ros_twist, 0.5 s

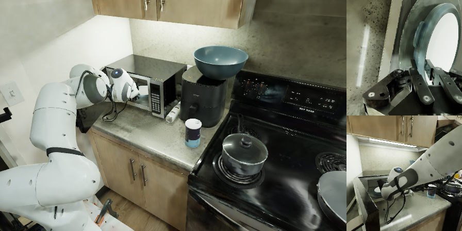R 814 359 90, 62 16 -77, 73 22 64, 22. Camera -117 -436 771, 71 39 -58, 48 -88 0

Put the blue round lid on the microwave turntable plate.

twist: {linear: {x: -0.001, y: 0.001, z: 0.001}, angular: {x: -0.01, y: 0.00, z: 0.00}}
gripper: {position: 0.037}
